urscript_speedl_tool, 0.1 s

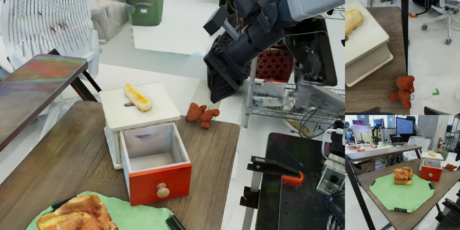R 110 431 721, -65 73 23, 33 -1 94, 74. Camera 531, 0 57 82, 100 0 0

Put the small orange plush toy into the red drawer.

speedl(in_tool([0.004, 0.011, 0.096, 0.00, 0.00, 0.00]), a=5)
rq_move(0)
